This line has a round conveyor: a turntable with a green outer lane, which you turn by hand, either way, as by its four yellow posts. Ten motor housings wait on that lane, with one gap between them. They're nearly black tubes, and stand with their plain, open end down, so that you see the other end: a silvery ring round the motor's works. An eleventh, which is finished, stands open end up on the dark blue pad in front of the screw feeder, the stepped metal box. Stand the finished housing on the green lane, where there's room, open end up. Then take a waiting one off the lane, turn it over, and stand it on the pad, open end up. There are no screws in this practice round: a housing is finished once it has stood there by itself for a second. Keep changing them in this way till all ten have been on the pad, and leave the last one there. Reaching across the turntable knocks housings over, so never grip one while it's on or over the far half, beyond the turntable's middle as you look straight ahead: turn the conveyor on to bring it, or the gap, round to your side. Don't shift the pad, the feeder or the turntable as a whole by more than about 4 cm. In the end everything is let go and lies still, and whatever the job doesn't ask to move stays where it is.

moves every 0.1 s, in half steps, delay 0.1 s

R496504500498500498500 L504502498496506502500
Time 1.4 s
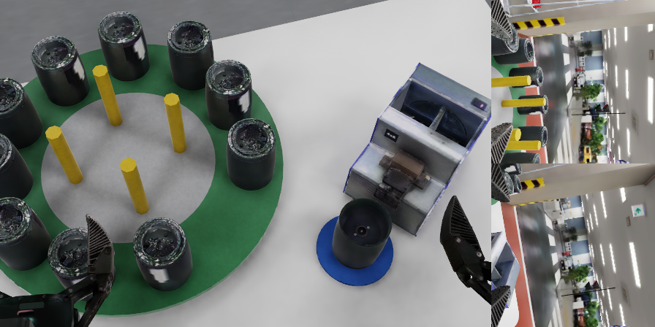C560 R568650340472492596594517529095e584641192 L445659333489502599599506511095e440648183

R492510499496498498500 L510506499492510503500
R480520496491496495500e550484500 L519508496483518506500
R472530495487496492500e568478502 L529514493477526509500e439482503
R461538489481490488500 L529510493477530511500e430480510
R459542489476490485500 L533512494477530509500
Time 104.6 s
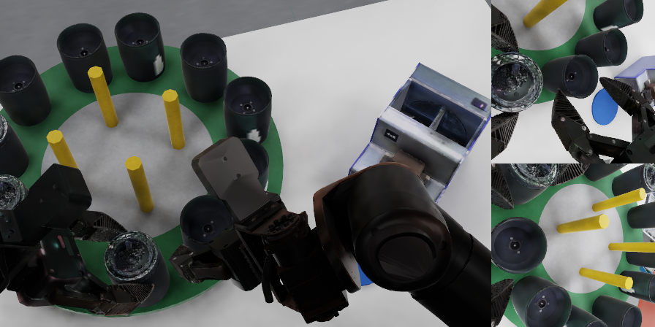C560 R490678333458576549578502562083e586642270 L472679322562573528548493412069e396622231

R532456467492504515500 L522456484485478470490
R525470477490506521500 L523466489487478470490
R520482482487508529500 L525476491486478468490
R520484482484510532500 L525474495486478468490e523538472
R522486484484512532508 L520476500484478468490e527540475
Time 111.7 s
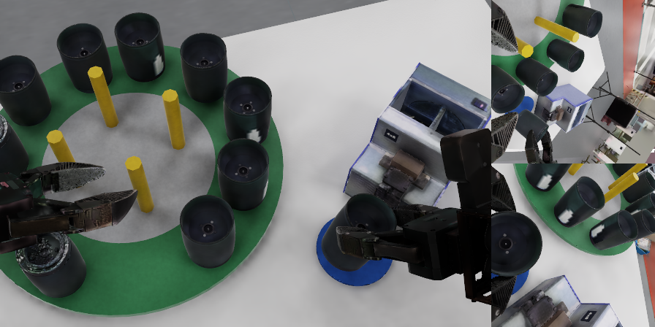C560 R537686338452572550585523548069e623629247 L468661341578544545562457434069e400627232

R500524500514492465490 L482524520518516532486
R494508501508494481490 L487516511510510519491
R492504503507494491490 L489512511508510517500
R498508504507496489490 L484518512512512521500
R494510497503496490490 L486512513512510519500
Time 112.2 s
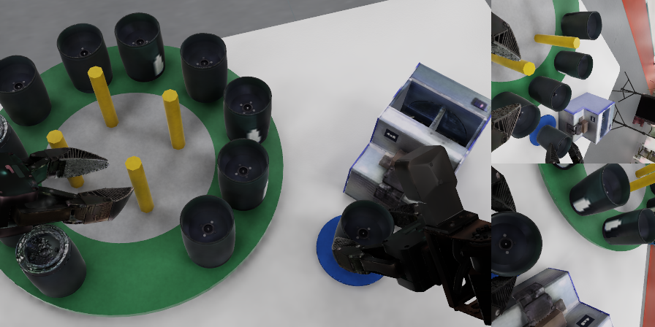C560 R539691338465577554585502552069e621630251 L465665344573554542560479422056e399623237

R494502501 L487512509510508519500
R497500506 L487510509510510519500
R500502504 L489508509510512519500
R498502502 L491508507507508513500
R498502502502500500505 L491506505507506511500
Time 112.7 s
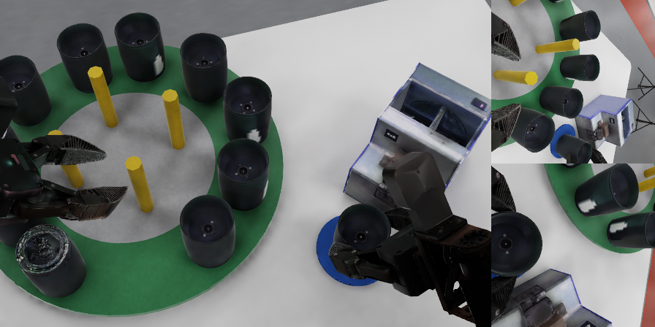C560 R538692338466577554584500553069e620631251 L464667347568562540555494417056e398621239

L489508505507506513500
R498500500500500500519 L492506501503504508500
R498500500500500500518 L496502500
R498500498500500500515 L496502500
R498500500500500500507 L496502500
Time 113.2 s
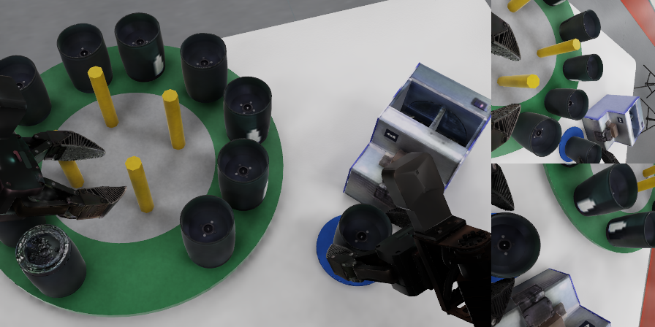C560 R538692339466577555585500553085e620631251 L463668347565564540553500415056e398620240

L496504500
L496504500
L496502500
L496502500
hold
hold
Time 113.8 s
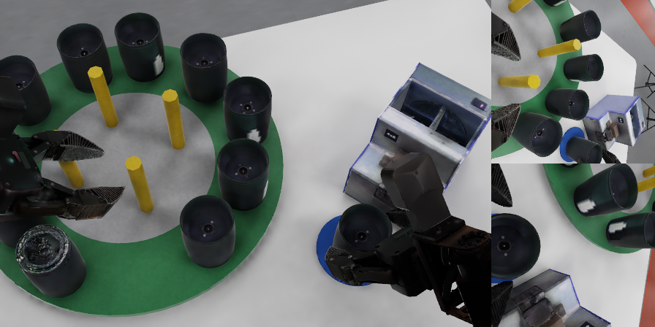C560 R538692338466577555585500553087e620631251 L462668347565564540553500415056e399620241

hold
L509510507
L519520512
L536532520500500500486
L541540527502498500486
L538532522500500500473
L527524513500500500479
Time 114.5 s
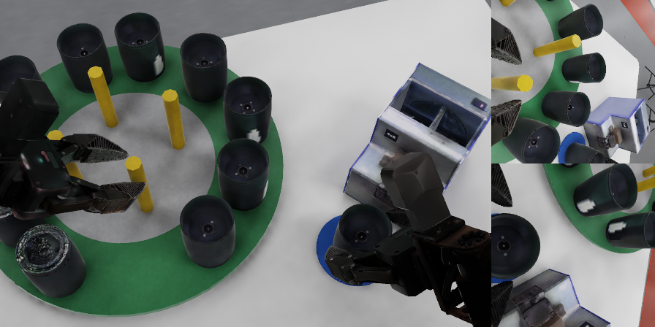C560 R538692338466577555585500553087e620631251 L470676352565565540553500415040e403623244

L511510509500500500470
L506504505500500498479
L502500502500498500486
L504498502500496500490
L507498507500488500490
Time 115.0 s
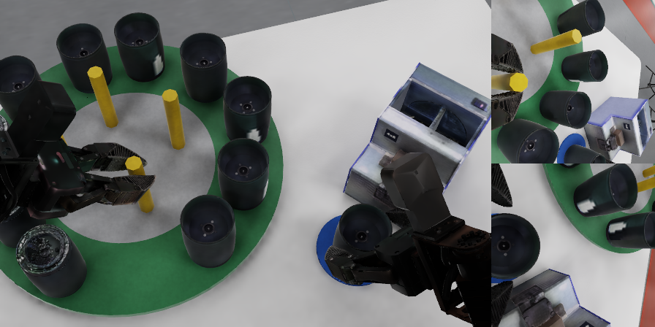C560 R538692338466577555585500553087e620631251 L471677353564565541554500416021e405625246

L509498509500484500490
L513496514502476500490
L514496518502470498490
L516496522502464498490
L515498524500460500490
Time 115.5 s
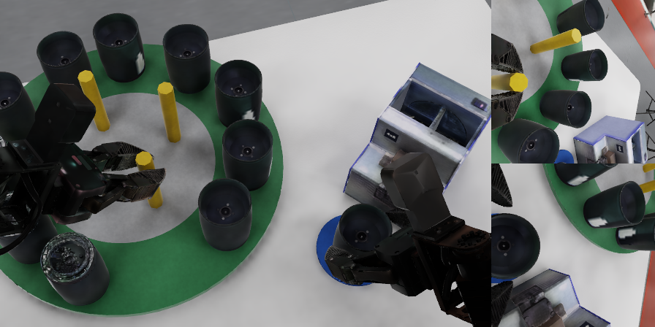C560 R538692338466577555585500553087e620631251 L474677356554564555571500430021e410630245

L513496526500460500490
L511496527502460500490
L509496529502458500490
L507498529500458500490
L503498529500458500490
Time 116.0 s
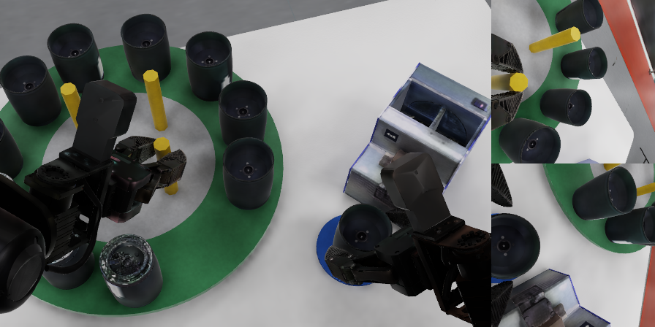C560 R538692338466577555585500553087e620631251 L478677363530564570592500460021e426641246

L501498528500458498490
L497498530500458498490
L495498530500458500490
L493498527500460500490
L491500525500462500490e553498516
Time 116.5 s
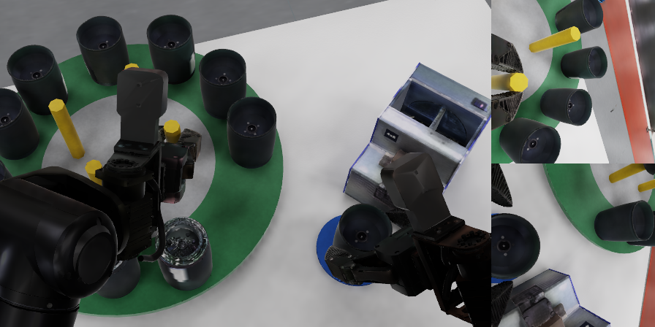C560 R538692338466577555585500553087e620631251 L479677370504564576600500495021e447646248

R500500498500500500481 L490500519500472500490e522494517
R500500498500500500481 L490498515500480502490
R502500500500500500462 L491498507500488502514
R500500500500500500471 L494498503500496500514
R498498498500500502478 L495484493500498500520e471494507
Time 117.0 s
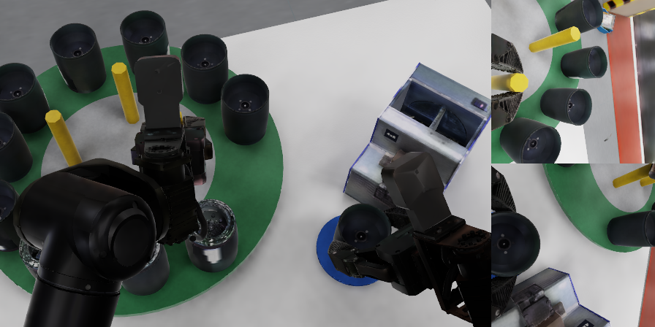C560 R538692339466576555585499553069e620631251 L478677373492564576599500510029e453646251

R500494498500500502478 L497470488500500500513e467492508
R498480498500496500478 L497450477502504504508
R498466500500494500490 L506438466500506502500
R499464508 L503446472500504500500
R497460512504484500490 L507472458498516500500e451498492
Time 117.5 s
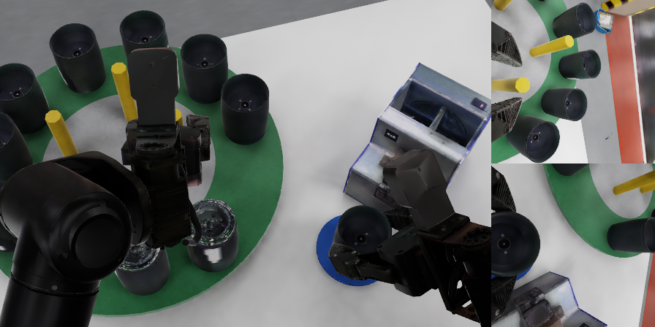C560 R538688338464577553583501555069e621628253 L478667367494565576600501508041e447645251

R491456507502470500490 L509492435496528502500e418496481
R499462512504480498490 L493498455497520506500
R492478515504482498490 L503504454498520504515
R478488514502474500490 L513514437496526502515
R479486522502474498490 L506518430496526504512e423488469
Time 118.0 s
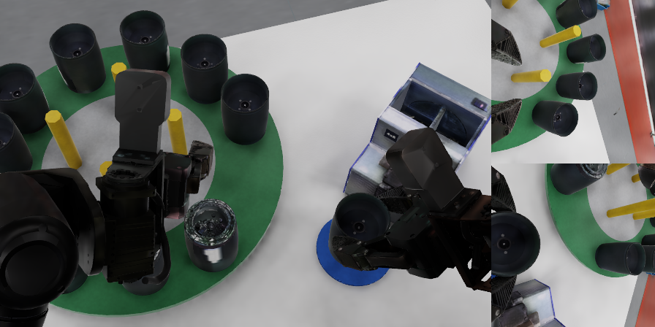C560 R534682338453577544568501573069e624622259 L480667354509567573599501486051e435644247

R473490527502472498490 L510518431496530504520e412478474
R465492528502466500490 L506518430495534506517
R475494523502476500490 L508510451496526504512
R475494525502478500490 L507508457496526504520
R465496528500472500490 L512512451494536503517e432454496
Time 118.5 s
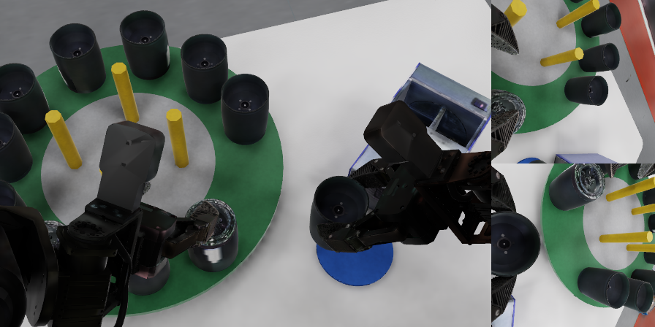C560 R527682342444577531548501588069e621619269 L484671339527571565592500461073e419639241

R473494523502482500490 L499506470497524506513e443458502
R475494525502494500490 L496502483499520506506
R475498523 L510502479496526502500
R471494523502496500490 L498502482498524504500
R484494514 L499500490500512504500
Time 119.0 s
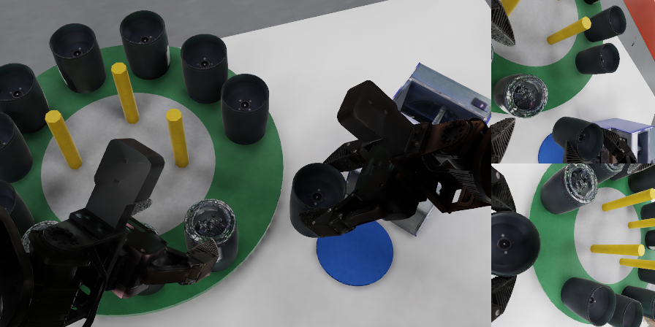C560 R520681347441577525540500592069e616619275 L485673332539574555581501441087e408631242

R488494515 L501500490498512504500e479472510
R488496515 L505502489496516502500e476466513
R484494514 L495502493498516504500
R486496513 L499502492498514504500
R486496515 L501500490498514502500
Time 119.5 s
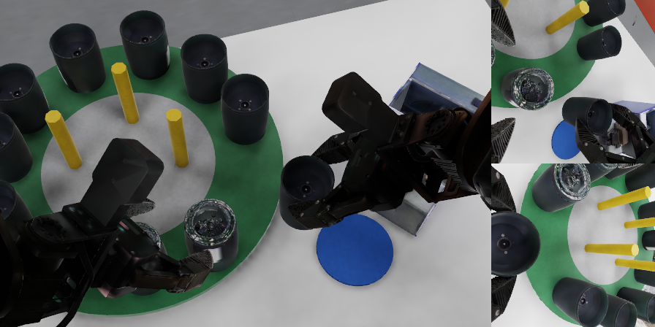C560 R517681349441577525539500592069e612620278 L485673330545576548573500432087e403625244

R493496511 L499500494500508502500
R493494509 L497502494500510502500
R493496511 L503504488498516502500
R493496509 L499502494498510502500
R497496506
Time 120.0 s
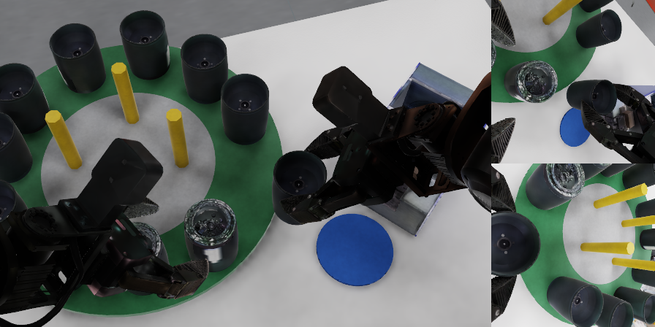C560 R515681351441577525539500592069e610621279 L486674328549576542566500425087e401621245

R500496504
R500496504
R500496504
R500496504
hold
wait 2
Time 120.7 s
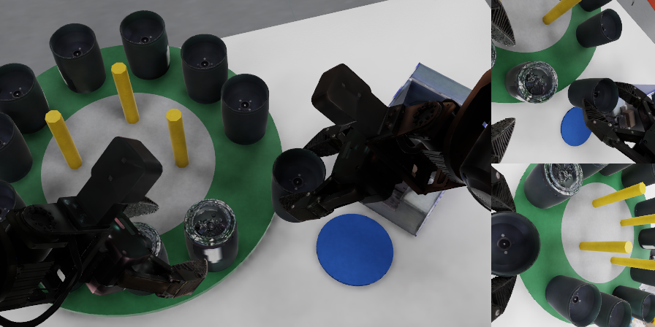C560 R515681352441577525539500592069e609621281 L485674328548577542566500425087e402621246

hold
R494500503500498500490 L511510507
R485500508500494500490 L520520516
R466500516500494502490 L533536528
R455500523500496500490 L538546535
R464500518 L532536522
R457506523 L522530515
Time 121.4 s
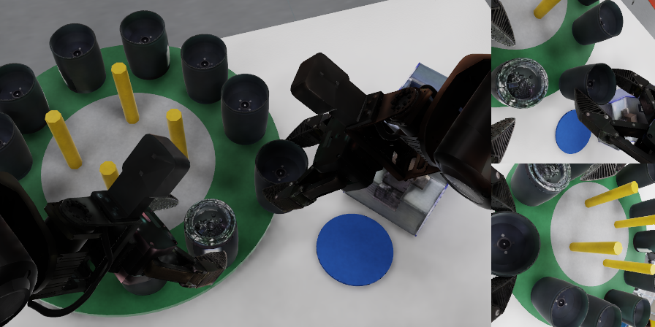C560 R507680355440576523536500593069e603621285 L492682334548577542566500425087e407624249

R448514530 L518528518
R458510517 L515520510
R475512511 L508508503
R480518514 L504502504
R481518506 L504502504502500500489
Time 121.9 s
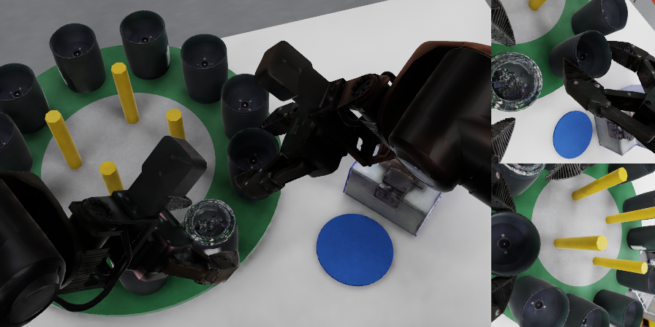C560 R499684361440577524536500593069e595622289 L494686336548577542566500425087e410626251

R492512501 L502500502500500500489
R502508500500500500514 L502500500500500500461
R502504498500498500507 L502500500500500500466
R502500496500498500513 L502496500500500500475
R508500497498500500508 L502494502500500500478
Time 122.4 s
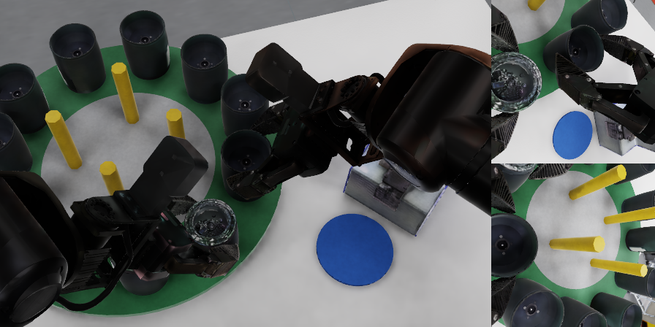C560 R497684361439576523535500594077e594622289 L494686337548577542566500425069e410626251

R521480490498502500506 L502474500499498494478
R534462482498502502500 L502452498497494490478
R538448470491508511500 L500440498496488481490
R539448456484512518500 L503442494493484473490
R530458449479516524500 L501460492490482467490
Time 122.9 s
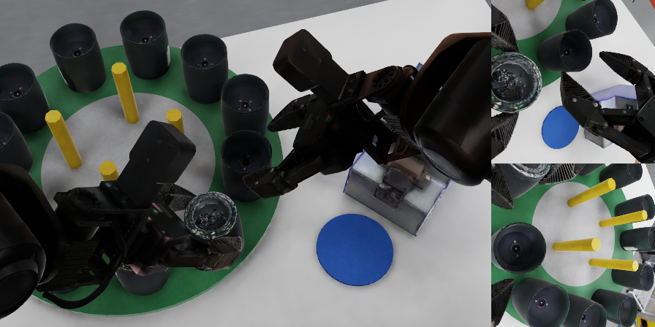C560 R504674356435573521539509591083e601622285 L496676335555573542570488430069e409627248

R518472448477518526500 L501472492490482465490
R511482441475518527500e521544440 L499480490490480465490
R511484443475518527500e517546436 L499482490488480466490
R509484443475518527509 L501480488488480464490
R508484445475518527509 L499478490488480464490e504530446
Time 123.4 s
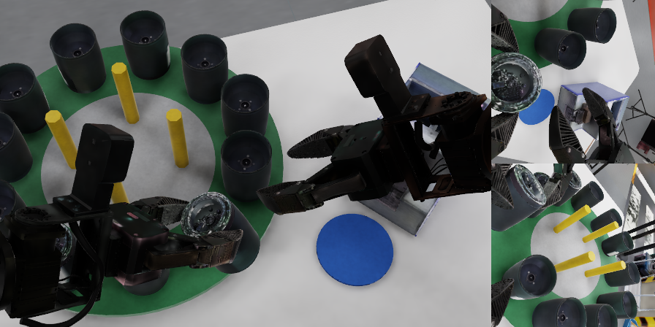C560 R507666343421559519547538579084e608630271 L497669332568557546572459444069e407632237

R508484447475518527510 L497482488488480466490
R510486447475518527506 L501478490488480464490
R510486451475518527500 L501478490488480464490
R507486453475518527500 L499480490488480464490
R507486457475518527500 L499478488490482465490
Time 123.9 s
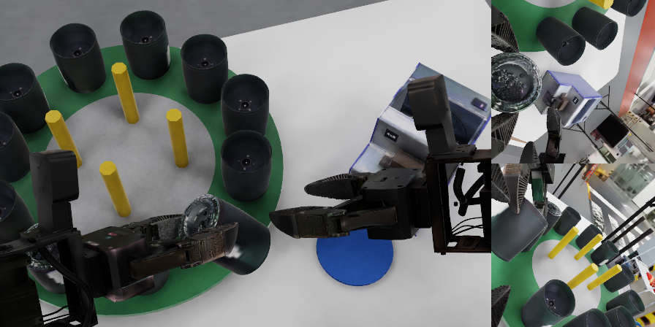C560 R508660331411541521545566561094e610638254 L497665329575540553563432462069e409638224

R507488458475518527500 L502478486490482465490
R506490462475518527500 L501478488488482464490
R506492462475518527500 L502478486488482464490
R506492466475518527500 L499478488488480464490
R506492468475518527500 L499476488488480462490
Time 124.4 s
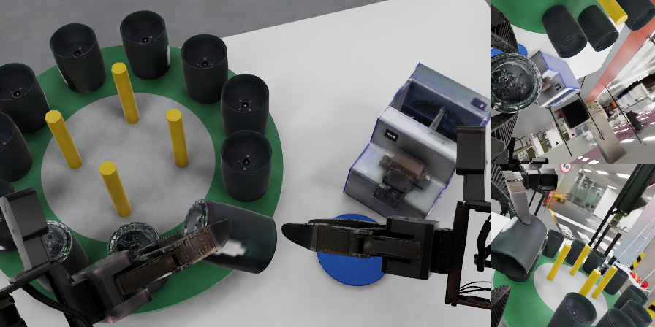C560 R509655323407523529533586538094e607643236 L497659326575523562544413479069e413643211

R505494472475518527500 L499478488488482462490
R505494472475518527500 L497478488488482464490
R505496476475516525500 L497480488490482467490
R502496478479514522500 L499482490491484471490
R502498484484510516500 L499484492493488477490
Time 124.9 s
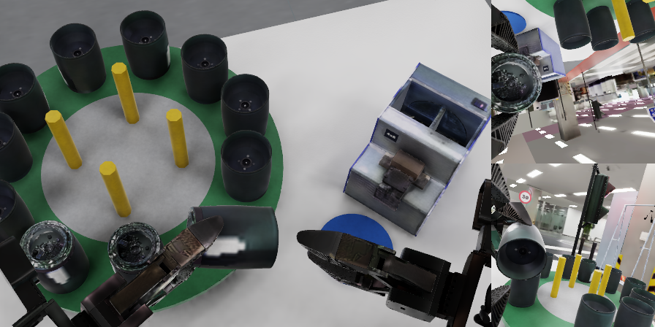C560 R511652318409508540516598515094e602645220 L497655323569508572518402494069e421646199

R502498484484510518500 L497482494494490479490
R504496486482512520500 L497482494495488477490
R500498484484510516500 L499486494494490481490
R499498488489506511500e507488475 L499488494496494485490
R499498490491504509500e516486484 L496488498499494490490
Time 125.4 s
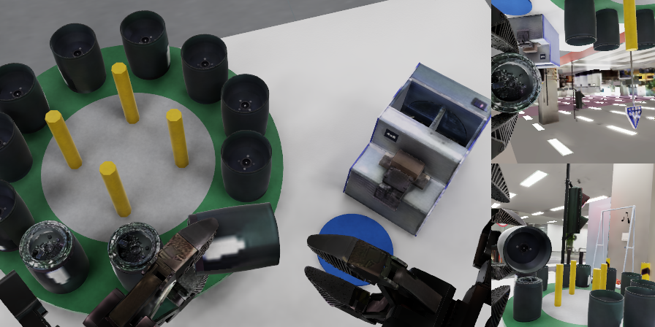C560 R512651316412501548502600502094e598645211 L497653322564502577503400500069e426647192

R497502488495502506500 L496492500501496494490
R495502489 L500494500
R497502494 L498494502
R496502496 L498494502
R496502496 L498494502
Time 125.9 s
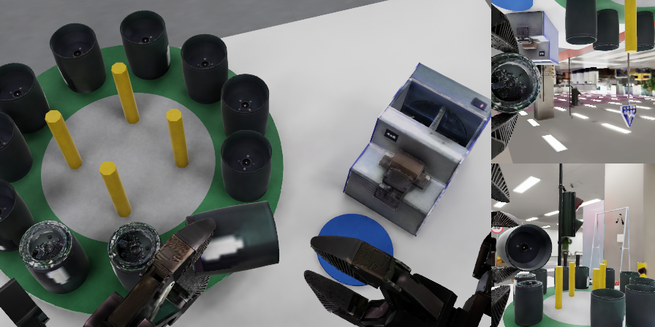C560 R511651315413499549500600501094e599644209 L497652322563500578500400500069e428647191

R496502496 L500496500
L500496500
hold
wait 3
R487500507
R474500515
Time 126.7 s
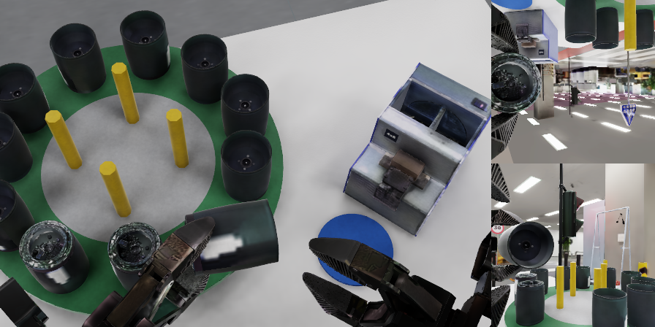C560 R511651315413500549500600500094e599645211 L497652322563500578500400500069e428647191

R452498529
R442500536500498500500e488520549
R459496524e506508539
R474500513500498498478
R476502515498500500478
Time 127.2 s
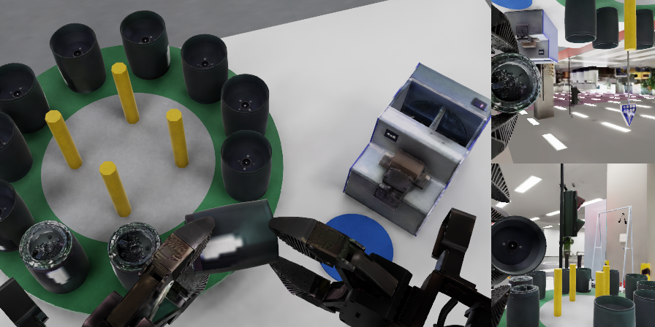C560 R501651320412500548500600500092e597647217 L497652322563500578500400500069e428647191

R481498512500500500460
R491500507500500500465e513498514
R500500504500500500476e521492510 L500502500500500500506
R500500502500500500478
R502498502500502500478 L499500494500500500518
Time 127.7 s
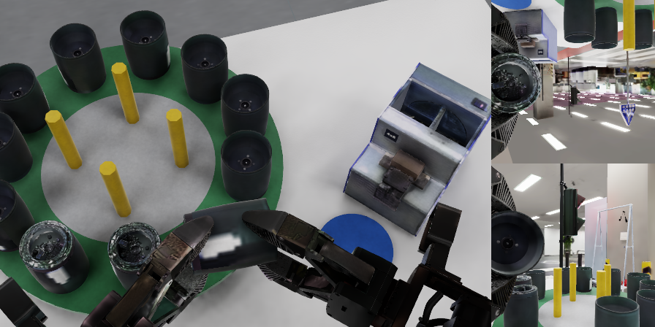C560 R498652322412500548500600500069e598648220 L497651322563500578500400500069e427647190

R502498502500502500478 L495500491500500500518
R506500505503500494490 L479502473500502502515
R509500505505498491490e526492517 L463506457500502504507
R523498511511494477490e541484529 L454514459502506514500
R531500512514492467490 L458518465505512523500
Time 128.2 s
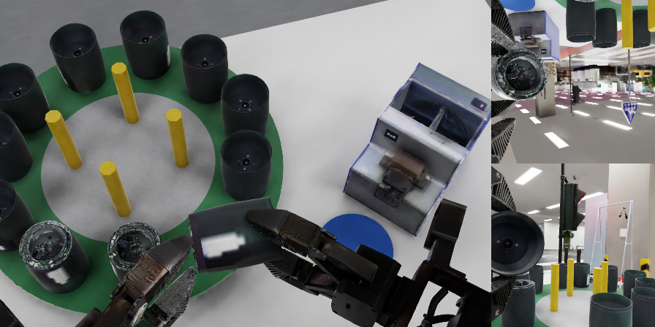C560 R500654322412508547510599502069e602646223 L492651314565500576503400498087e422643188

R542494521518492466490 L463518488511516531500
R546496521518492464490 L472522501512518534500
R552500524518494464490 L473522511514518536500
R550502524516492464490 L472522515514518536500
R552514524516492464490 L472520515514518536500
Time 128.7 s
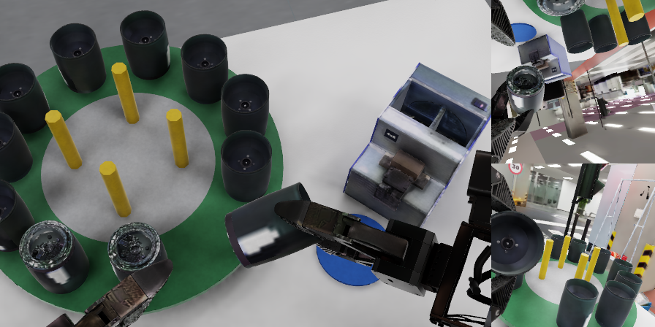C560 R512656327415531543541590517069e613639232 L485656313575512565529406484087e409636193

R551516526518492464490 L472520515514518536500
R552532524516494464490 L475522511514518534500
R551540526516494464490 L475520511512518534500
R548550522514492463490 L477522511512518534500
R542552519514492465490 L476518513514518534500
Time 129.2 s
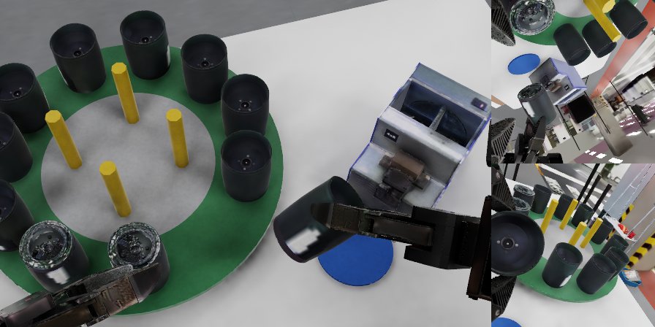C560 R526665333426551544566568532069e621632239 L479660315579528555551421466087e400630203

R523534511508496479490 L485512508508512521500
R521536508508496479490 L483512508508512521500
R529550513514492469490 L479520508511516529500
R527552513516492464490 L474518513514518536500
R521548510514492463490 L474516513514518536500
